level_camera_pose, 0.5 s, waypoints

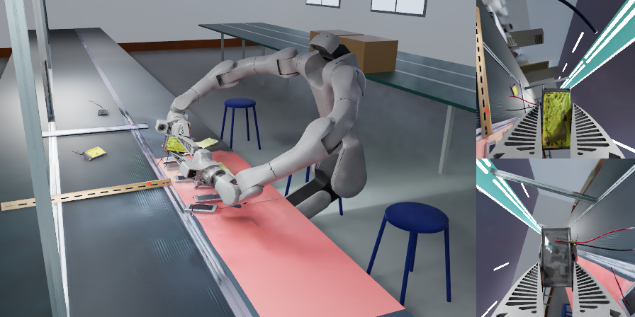R -198 572 1724, 19 0 -98, -28 96 -6, 58. L -218 565 1683, -63 -24 74, 32 -95 -3, 54. Camera 815, 0 34 94, 100 0 0
R451643681519500402472596494058 L446641671437476574532405497054

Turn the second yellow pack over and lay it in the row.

R450643681519499402472596494042 L446641671437477574532405497078
